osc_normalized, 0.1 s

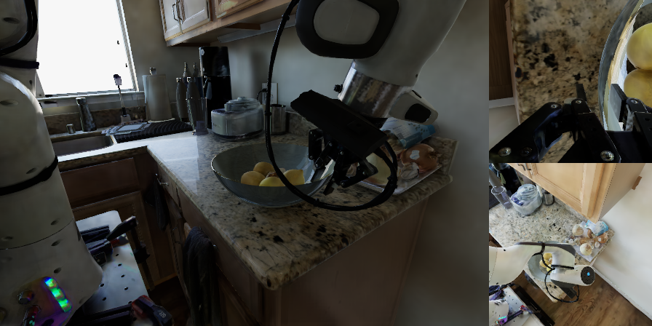R 465 -220 91, 0 37 -93, 1 93 37, 30. Camera 104 -481 305, 52 77 -37, 82 -57 -4

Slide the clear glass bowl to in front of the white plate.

[0.000, -0.003, 0.001, 0.000, 0.000, 0.000, 0.31]
